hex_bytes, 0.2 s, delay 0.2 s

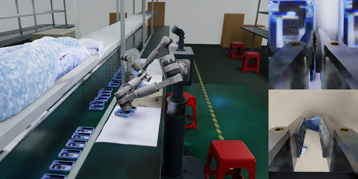R -41 786 1998, 0 100 0, -52 0 85, 17. L -66 796 1737, -33 93 16, 44 0 90, 1. Camera 831, 0 34 94, 100 0 0

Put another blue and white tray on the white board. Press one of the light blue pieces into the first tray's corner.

800800800800800800CC67ED7F18317F98047FEFFF
